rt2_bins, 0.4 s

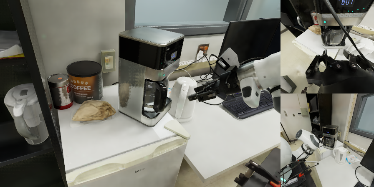R 470 6 318, 72 28 -63, 34 -94 -2, 69. Camera 159 506 659, 66 -53 -54, -59 -81 7

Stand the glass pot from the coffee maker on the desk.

0 141 144 118 133 118 184 108
